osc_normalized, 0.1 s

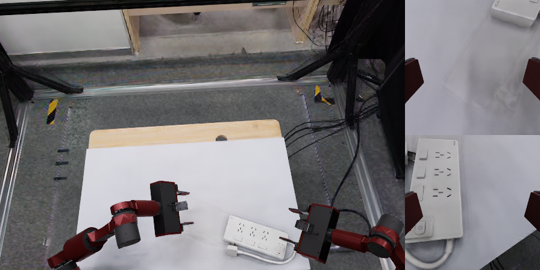R 286 -263 103, 40 58 -71, 88 -46 12, 92. L 362 67 109, 17 -57 -81, -98 -9 -15, 91. Camera 70 26 1203, 46 -2 -89, -7 -100 -1

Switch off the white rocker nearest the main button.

[-0.029, 0.066, -0.020, -0.011, 0.045, 0.081, -0.98, -0.036, -0.136, -0.010, 0.043, 0.047, -0.117, -0.99]
